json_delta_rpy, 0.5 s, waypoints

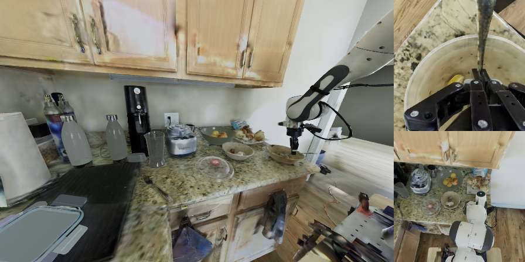R 420 -169 66, -18 -11 -98, -57 82 1, 6. Camera 83 654 392, 87 -38 -31, -38 -92 4

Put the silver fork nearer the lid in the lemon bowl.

{"arm": {"position": {"x": 20.8, "y": -9.0, "z": -17.5}, "rotation": {"roll": 0.1, "pitch": -1.3, "yaw": 0.0}, "grip": 0.00}}
